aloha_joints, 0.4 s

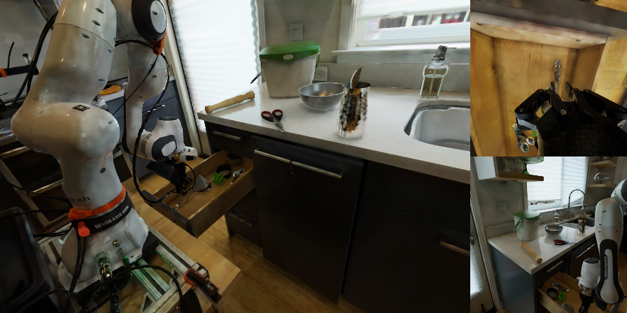R joints 16 38 13 -151 12 189 9, 307 198 -245, -6 10 -99, -9 99 10, 34. Camera -81 -571 368, 60 62 -50, 66 -74 -13
[0.283, 0.671, 0.229, -2.632, 0.209, 3.303, 0.151, 0.39]

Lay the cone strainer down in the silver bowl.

[0.303, 0.792, 0.214, -2.556, 0.211, 3.350, 0.153, 0.39]
